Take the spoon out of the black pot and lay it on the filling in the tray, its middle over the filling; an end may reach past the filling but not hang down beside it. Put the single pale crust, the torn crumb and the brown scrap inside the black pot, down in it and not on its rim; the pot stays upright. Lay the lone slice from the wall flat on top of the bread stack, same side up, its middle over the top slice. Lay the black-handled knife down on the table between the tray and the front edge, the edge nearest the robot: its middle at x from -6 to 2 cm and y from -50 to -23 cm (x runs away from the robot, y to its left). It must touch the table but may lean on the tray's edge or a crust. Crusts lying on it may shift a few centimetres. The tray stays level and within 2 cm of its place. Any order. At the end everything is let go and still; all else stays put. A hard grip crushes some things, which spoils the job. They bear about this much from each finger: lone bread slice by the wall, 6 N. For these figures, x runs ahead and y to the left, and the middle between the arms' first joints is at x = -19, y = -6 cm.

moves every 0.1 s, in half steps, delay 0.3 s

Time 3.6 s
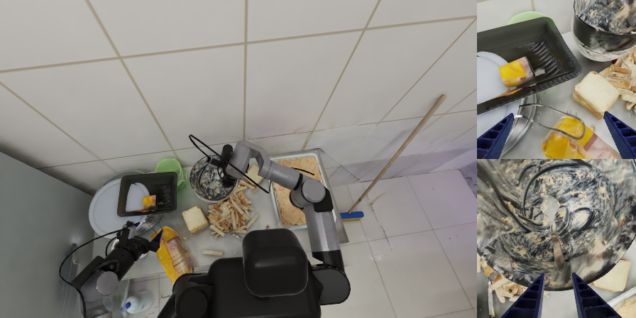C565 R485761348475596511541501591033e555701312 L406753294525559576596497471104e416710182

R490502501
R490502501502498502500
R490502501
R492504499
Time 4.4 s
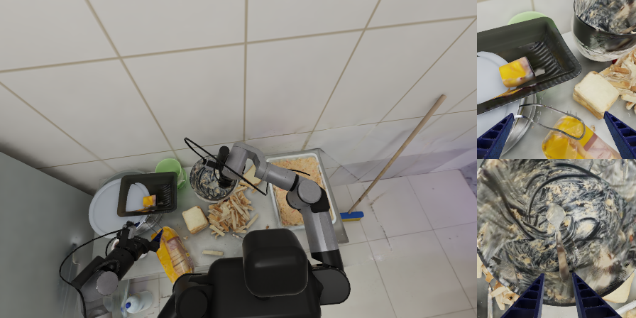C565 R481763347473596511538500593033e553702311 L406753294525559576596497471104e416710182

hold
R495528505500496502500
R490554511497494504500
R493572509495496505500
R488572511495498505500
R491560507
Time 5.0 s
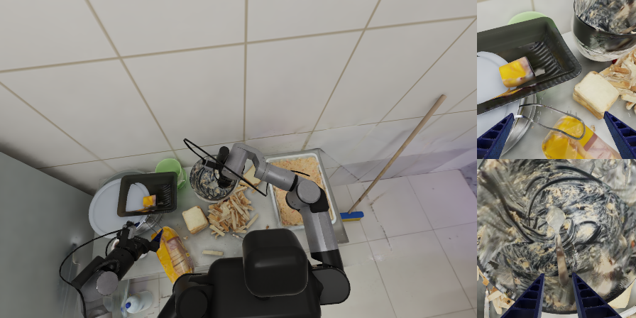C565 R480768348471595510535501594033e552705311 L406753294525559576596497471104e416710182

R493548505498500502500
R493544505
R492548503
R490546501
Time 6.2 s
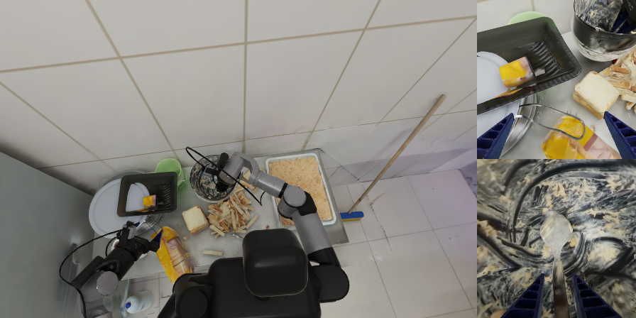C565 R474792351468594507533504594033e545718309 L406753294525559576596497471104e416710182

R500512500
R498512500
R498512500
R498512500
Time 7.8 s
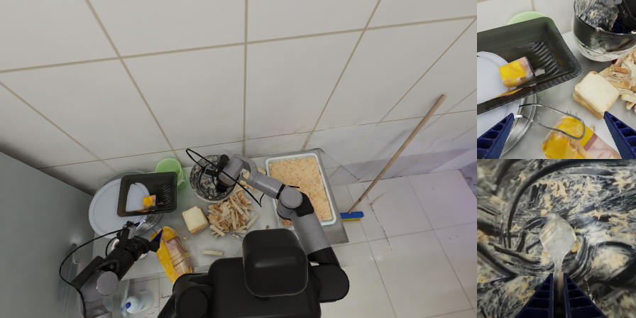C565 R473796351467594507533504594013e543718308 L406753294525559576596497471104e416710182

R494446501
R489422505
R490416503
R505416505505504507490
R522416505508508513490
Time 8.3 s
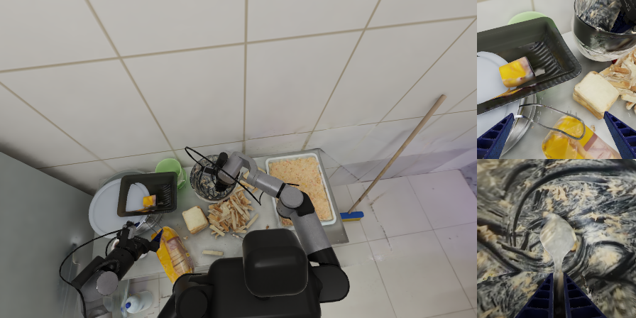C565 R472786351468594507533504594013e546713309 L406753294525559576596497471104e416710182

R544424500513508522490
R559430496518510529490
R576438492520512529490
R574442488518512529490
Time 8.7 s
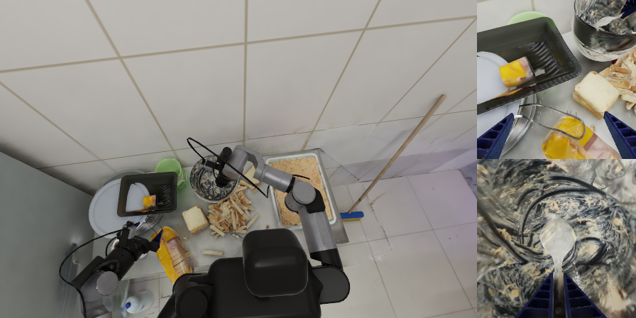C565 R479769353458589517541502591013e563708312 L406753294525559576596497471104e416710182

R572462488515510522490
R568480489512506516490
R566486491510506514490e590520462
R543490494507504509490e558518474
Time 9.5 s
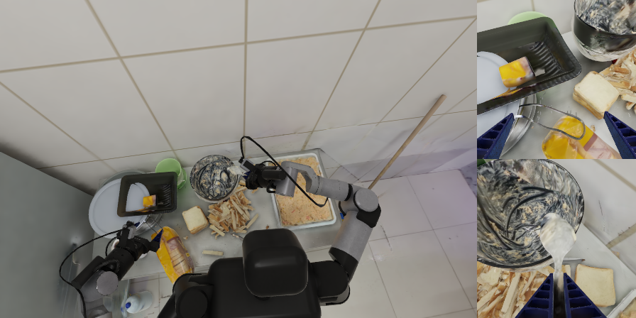C565 R504758352441572537552498586013e605709304 L406753294525559576596497471104e416710182

R545510496503502505490
R557514496503500505490
R569522495501502504490
R543514496e533506462
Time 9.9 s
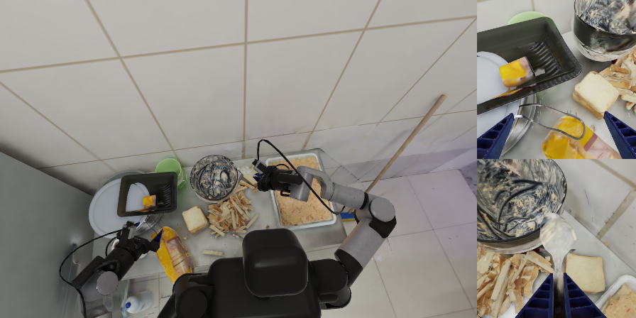C565 R516760352439568541554498584013e616709295 L406753294525559576596497471104e416710182

R545516496502502502490e531504462
R555516495503502505490
R569524495503502505490
R545516496
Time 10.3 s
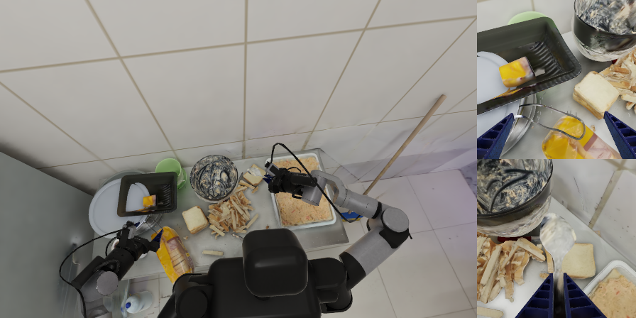C565 R528764351438566542554498584013e624709286 L406753294525559576596497471104e416710182

R545518498502502502490
R555522499503502505490
R569532499
R547522498500504502490
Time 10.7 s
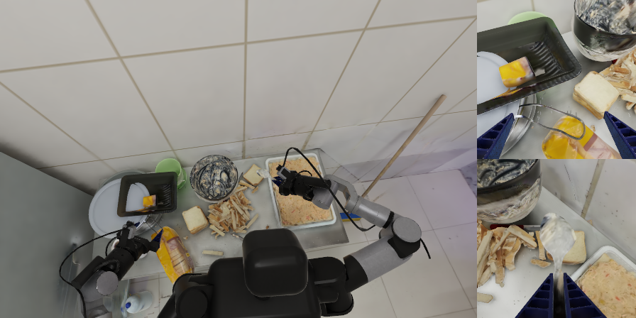C565 R538768350436563543554497584013e630706278 L406753294525559576596497471104e416710182

R544524500
R553532497501502504490
R565540499501504504490
R544528500
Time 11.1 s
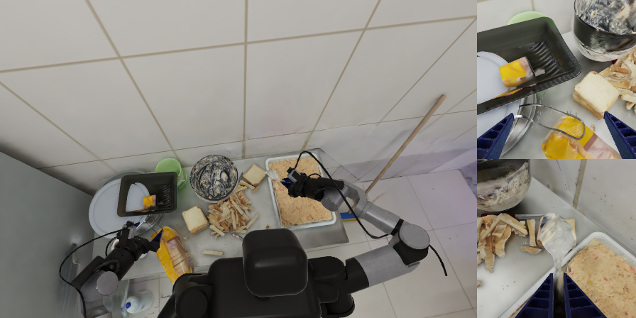C565 R549774350435562545555498583013e633704271 L406753294525559576596497471104e416710182

R540528502500502502490
R546536502501502504490
R553546499e510550471
R536532499e508548475
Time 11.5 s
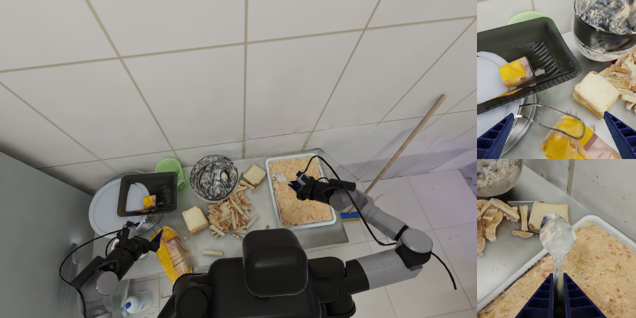C565 R560782350434560546556498583013e635708266 L406753294525559576596497471104e416710182

R528524502499502504490
R522526503
R520526501
R514518502
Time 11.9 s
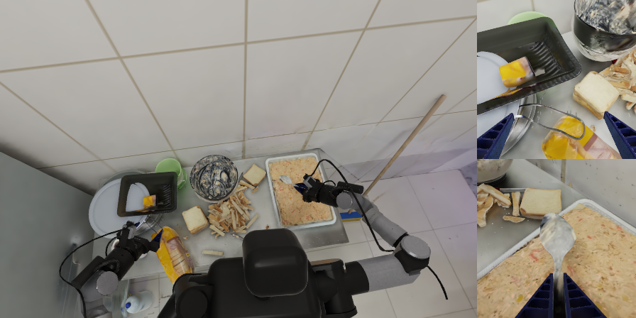C565 R567789349434559546557500582013e636714262 L406753294525559576596497471104e416710182

R508508501e498536484
R502508502e497540481
R501506504
R502508502
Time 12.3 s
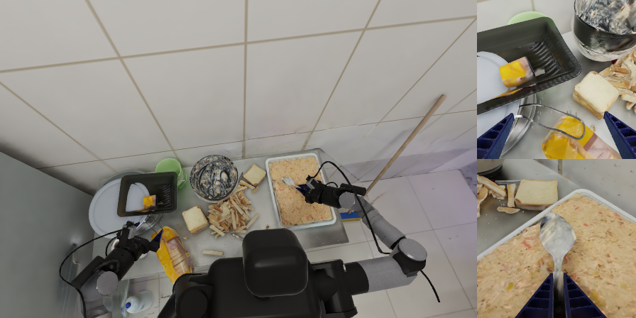C565 R570794349434559546557501582013e636720261 L406753294525559576596497471104e416710182

R502508502
R500508500e494534487
R500508500e492540485
R501504504
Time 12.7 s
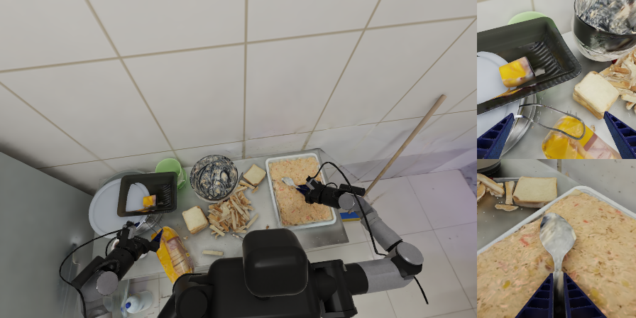C565 R570795349434559546557501582013e635726259 L406753294525559576596497471104e416710182

R501504504
hold
Re497510494
Re499510494
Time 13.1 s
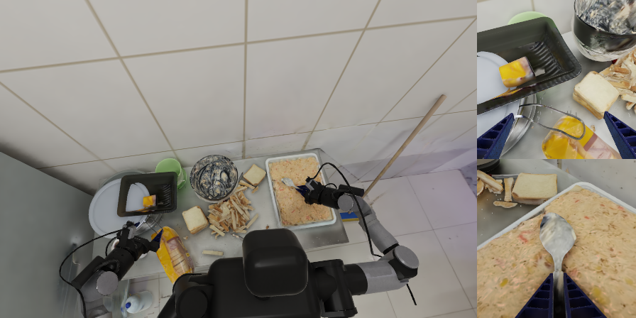C565 R570797349434559546557501582013e634731257 L406753294525559576596497471104e416710182

R502496502
hold
hold
hold
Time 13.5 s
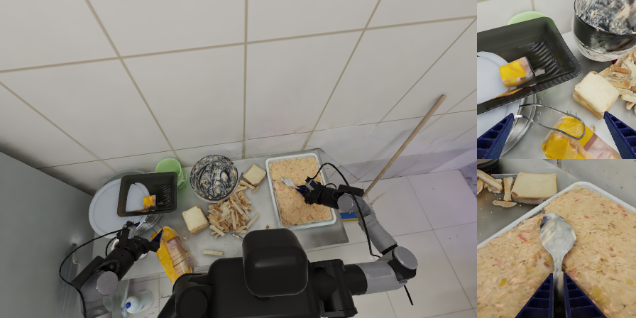C565 R570797349433559546557501582013e634732257 L406753294525559576596497471104e416710182

hold
hold
hold
R500500500500500500520
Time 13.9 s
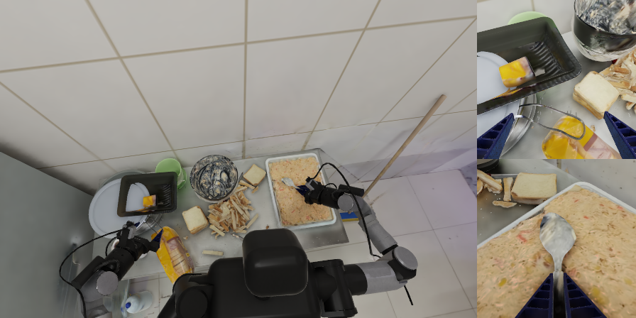C565 R570797349434559546557500582013e634732257 L406753294525559576596497471104e416710182

R500500500500500500520
R500500500500500500515
hold
hold
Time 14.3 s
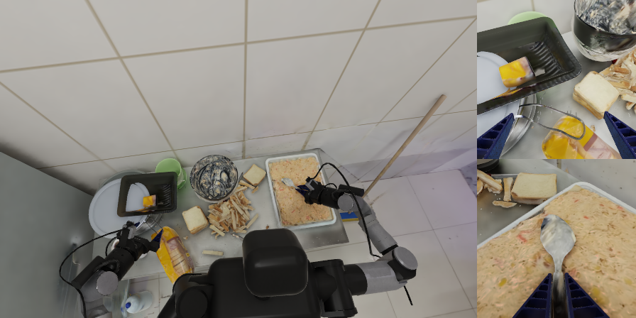C565 R570797350434559546557500582030e634732257 L406753294525559576596497471104e416710182

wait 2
R505474491495502491500
R510448483490504483500
R485438460487502476500
R464446437482502471500
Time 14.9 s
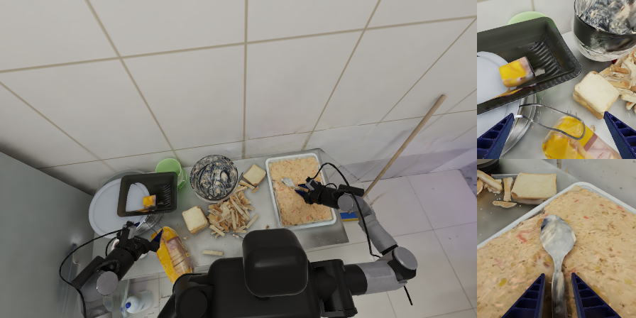C565 R572796349436561546559501581032e634726258 L406753294525559576596497471104e416710182

R449470430483496473500
R446490436485494478500
R449498443486494482500
R448502450488494482500
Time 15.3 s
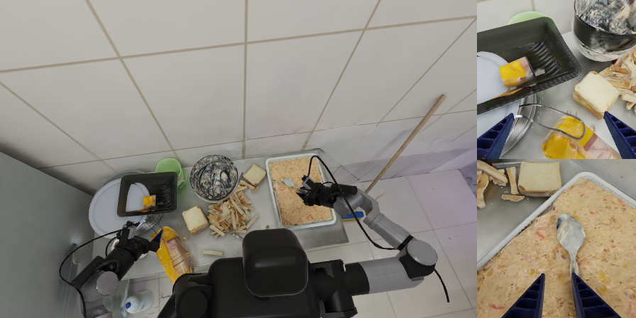C565 R568785339451577540562499579032e636710262 L406753294525559576596497471104e416710182

R447510448486494482500
R446510450486492482500
R448514452486494482500
R448518452486494482500
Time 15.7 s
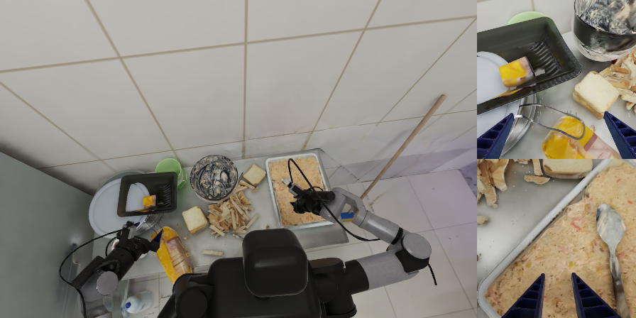C565 R558787328462588529560499580032e633714270 L406753294525559576596497471104e416710182

R449520448486494482500
R470510472493496489500
R470512472493496489500
R461522458488500484500
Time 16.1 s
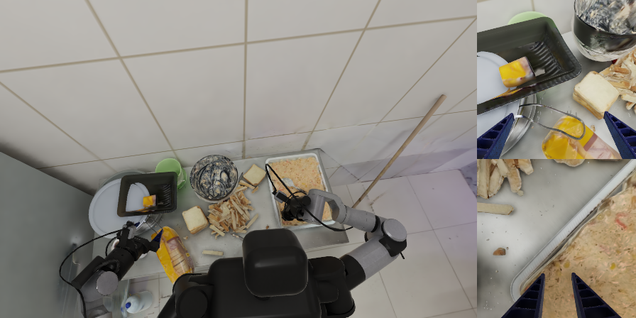C565 R548791317474595519558500581032e624725283 L406753294525559576596497471104e416710182

R454526453486498484500
R474516472491498489500
R479514479495498489500
R479516477495500489500e461484535
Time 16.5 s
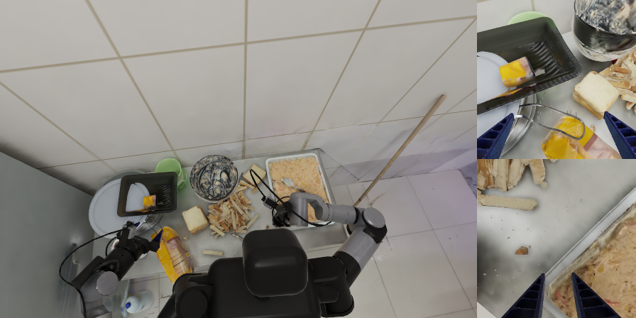C565 R541795310483598511558500582032e613731293 L406753294525559576596497471104e416710182

R479516477493500491500e465472534
R488512486495500491500
R488510486497500495500
R491508489497500495500
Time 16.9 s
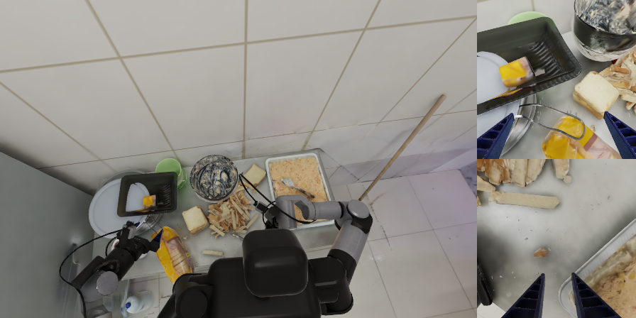C565 R536798305490599507558500581032e603733300 L406753294525559576596497471104e416710182

R493508491e483474518
R493506493499500496500e487466518
R499504496
R495504493498498498500
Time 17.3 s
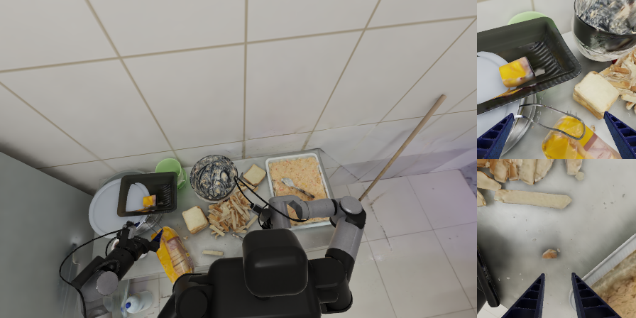C565 R534800303492600505559501581032e599731303 L406753294525559576596497471104e416710182

R495506493496500497500
R495504493e486478512
R499502496e492476511
hold
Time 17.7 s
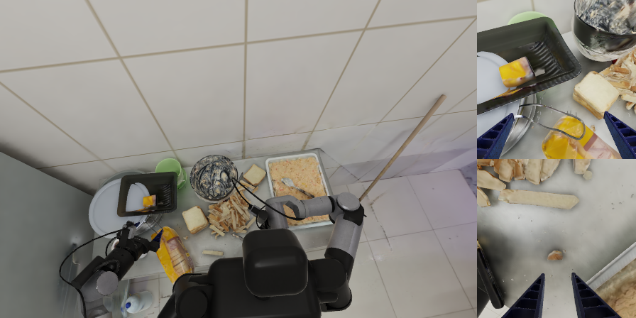C565 R533800301495600504558500581032e597728305 L406753294525559576596497471104e416710182

hold
hold
hold
R500520502e498512498
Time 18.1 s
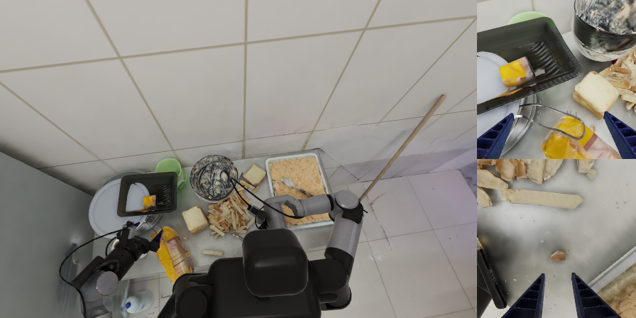C565 R533801301495600503559500581032e595727306 L406753294525559576596497471104e416710182

R498556502e497536490
R500566498e496542487
R503536494e497524494
R500508498
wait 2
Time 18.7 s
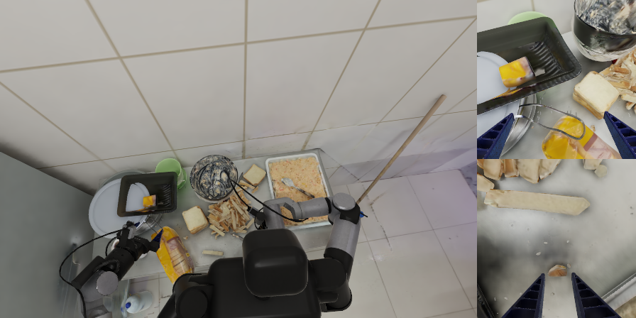C565 R532810301495600503558500581032e595731305 L406753294525559576596497471104e416710182

hold
R500502500
R500504500
R500506500
R500506500
R500506498
R500506498
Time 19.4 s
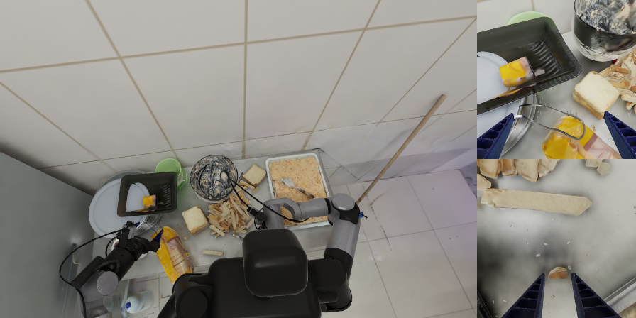C565 R532811302495600503559500581032e595732304 L406753294525559576596497471104e416710182

R500506498e495492505
R500500500
hold
hold
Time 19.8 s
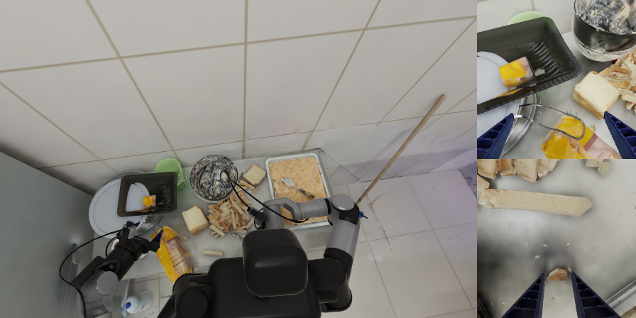C565 R532811302495600503558500581032e595732304 L406753294525559576596497471104e416710182

hold
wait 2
R500500500500500500468
R500500500500500500468
R500500500500500500480
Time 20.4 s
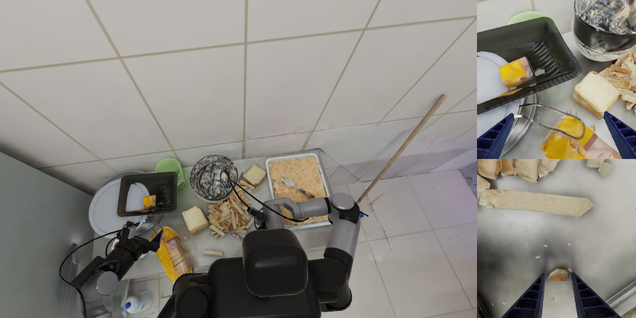C565 R532811302495600503558500581026e595731305 L406753294525559576596497471104e416710182

R500500500500500500481
R500500500500500500481
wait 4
R500474500
R498448502
R479426519504500503490
R468420530
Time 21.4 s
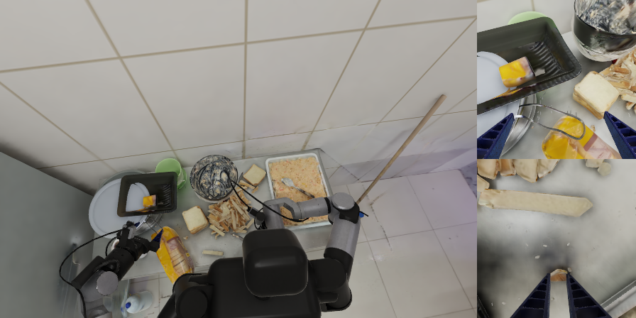C565 R533808301496600502559500581020e594728306 L406753294525559576596497471104e416710182

R451414546505502505490
R442412555505504505490e458432525
R438410556505506507490e453424522
R439410558507504505490
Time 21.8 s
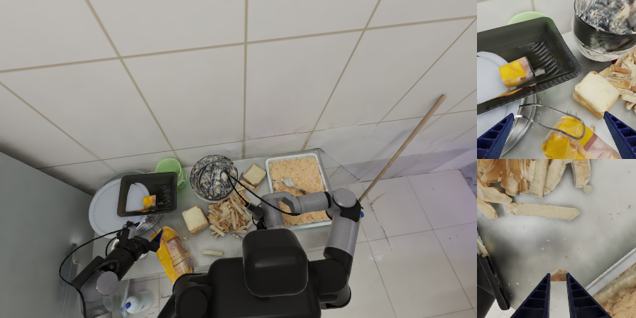C565 R525792307494600504560500580020e589719310 L406753294525559576596497471104e416710182

R435414560507502507490
R431418561507502507490
R426426565507502507490e443442504
R422432566507500509490e441442500
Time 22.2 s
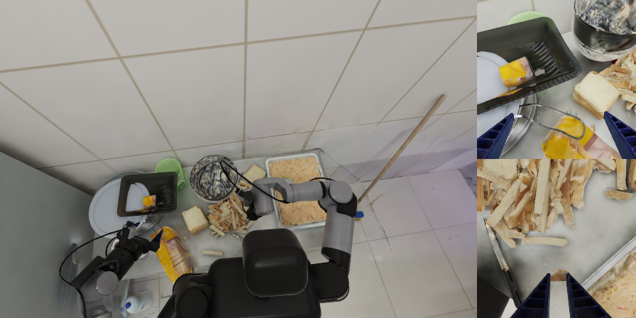C565 R514776317491599507561500579020e580708312 L406753294525559576596497471104e416710182

R435452560507498509490
R445470549505498509490
R447476545505498507490
R461480531505498505490
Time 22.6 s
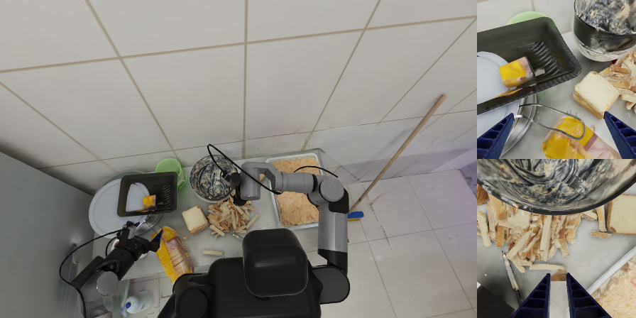C565 R498762331484598512560500580020e568700313 L406753294525559576596497471104e416710182

R459496531505498507490
R450510540507496509490
R446516543507496509490e464506495
R466510530503498506490
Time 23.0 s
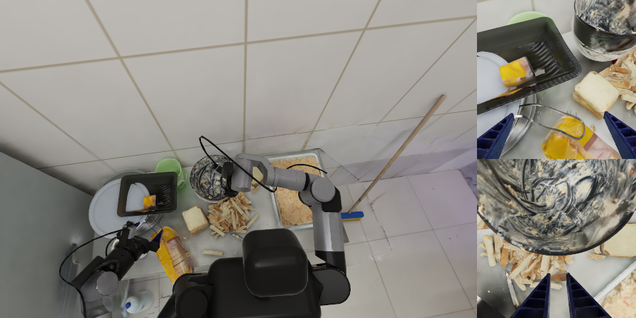C565 R490760337480597515559500581020e562698312 L406753294525559576596497471104e416710182

R472524524503500505490
R466544526505500507490
R462558525505500507490
R477538519
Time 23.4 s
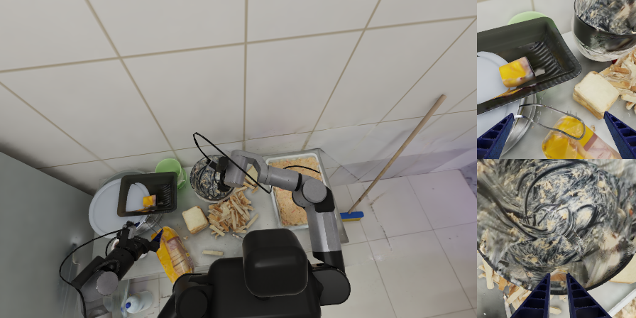C565 R481763345474595518558500582020e556701312 L406753294525559576596497471104e416710182

R482542514501500504490
R475556519505500507490
R475570517503500506490
R484546510
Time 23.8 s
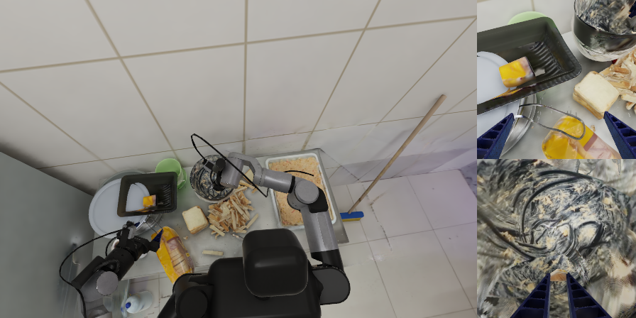C565 R475772349470593521558500582019e552706311 L406753294525559576596497471104e416710182

R486546512501500504490
R475556517505500507490
R478566515503500505490
R484546510504500503490
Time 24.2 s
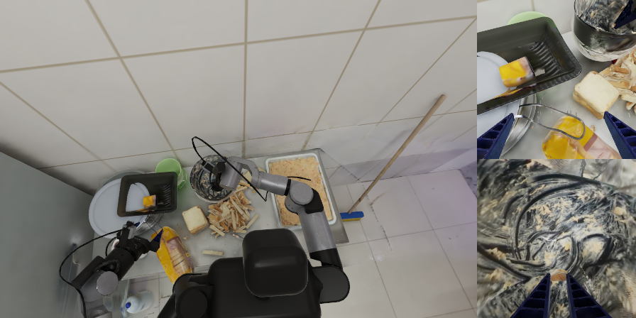C565 R470783353466591523557500582019e550713311 L406753294525559576596497471104e416710182

R488538511504502503490
R486536510
R489536509502500502490
R491528509
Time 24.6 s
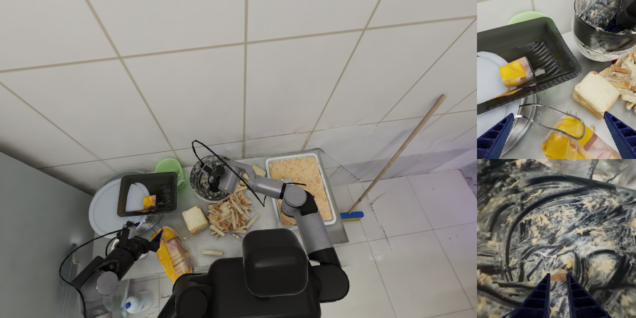C565 R466795356463589526558500582019e546719309 L406753294525559576596497471104e416710182

R493524505500500502490
R494518503
R496514501502500502490e496498499
R496510501e496496499
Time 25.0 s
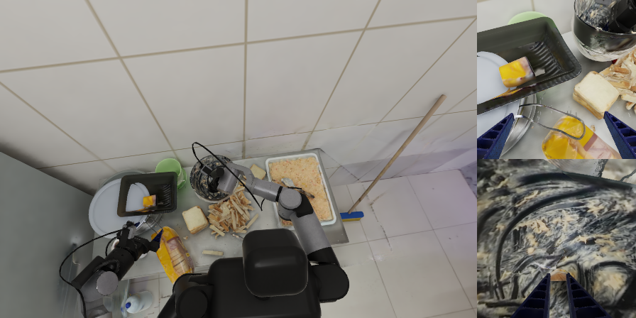C565 R464800357462588527558500582019e544722308 L406753294525559576596497471104e416710182

R499508504
R495508503
R494510501
R496510501
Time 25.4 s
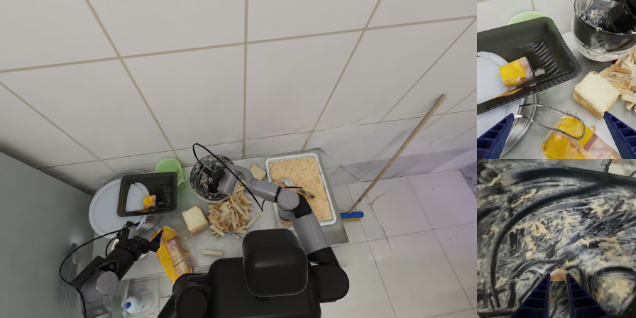C565 R464802358461588528558500582019e543722307 L406753294525559576596497471104e416710182

R498506500
hold
hold
hold
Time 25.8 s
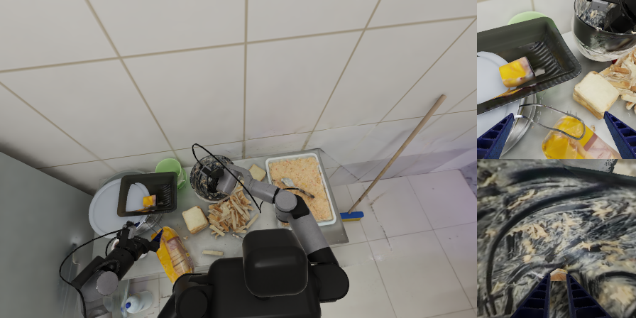C565 R463803358461588528558500582019e541723306 L406753294525559576596497471104e416710182

R498502498500500502514
R498500498500500502514
R500500500500500500511
hold
hold
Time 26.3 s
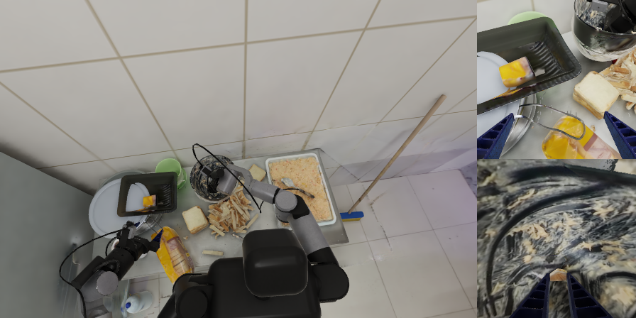C565 R463804358460587528558500582031e541723306 L406753294525559576596497471104e416710182

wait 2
R509470491496496497506
R521442483493492495506
R518412472491488495500
R512400457489486494500
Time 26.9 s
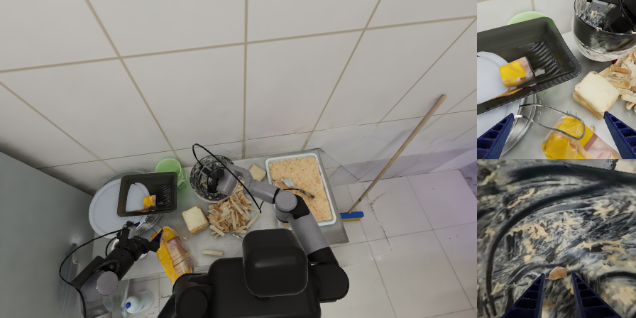C565 R464802357461588526557501582035e543721307 L406753294525559576596497471104e416710182

R504390454489484492500
R502392454487484492500
R499394449489486494500
R501400446490486497500
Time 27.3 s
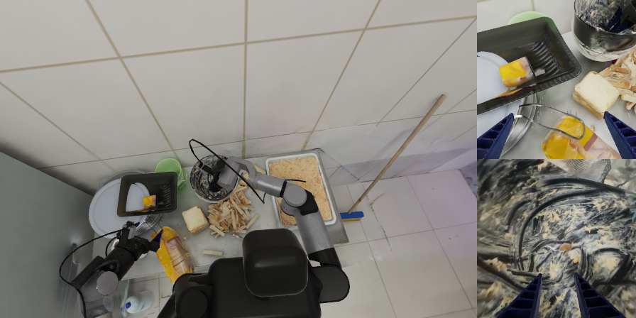C565 R468782349464592515549505587038e546711310 L406753294525559576596497471104e416710182

R499430437494486501500
R499456437497488506500
R499468433497488508500
R498480455497492506500
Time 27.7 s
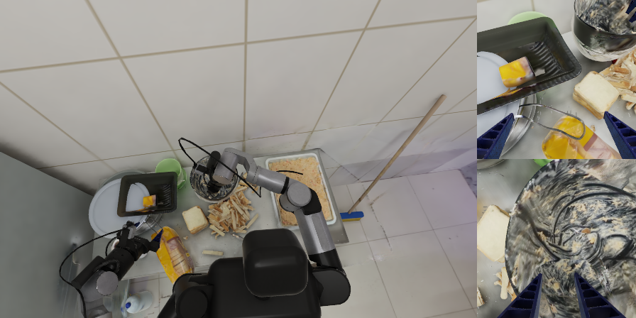C565 R467763338465594505541510591038e547702310 L406753294525559576596497471104e416710182

R496498453501492508500
R495508437502492514500
R496512425502488516500
R497508447501492510500
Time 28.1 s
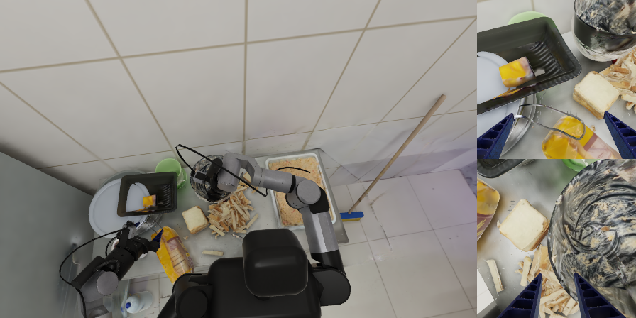C565 R467759325459591502534513593038e555700311 L406753294525559576596497471104e416710182

R499518449499492508500
R498526441500490512500
R501534432500488512500
R501526452499492506500e516510502
